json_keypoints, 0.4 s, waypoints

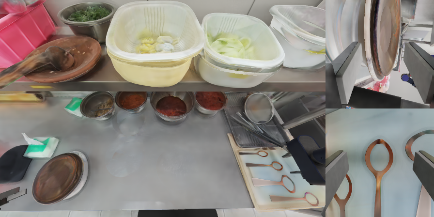R 370 -468 84, 0 -31 -95, -100 1 0, 58. L 276 665 114, 45 -84 -30, 15 -26 95, 38. Camera 299 115 665, 54 -1 -84, -1 -100 1
{"right": {"points": [370.0, -431.3, 198.5, 408.9, -468.6, 84.4, 330.6, -467.4, 84.1]}, "left": {"points": [221.9, 765.9, 149.9, 279.8, 657.2, 141.4, 271.2, 672.6, 85.8]}}

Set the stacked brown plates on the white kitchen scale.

{"right": {"points": [369.0, -431.4, 198.2, 408.6, -468.5, 84.3, 330.5, -467.7, 83.6]}, "left": {"points": [216.9, 778.2, 168.3, 273.8, 669.1, 158.4, 264.6, 684.8, 103.1]}}
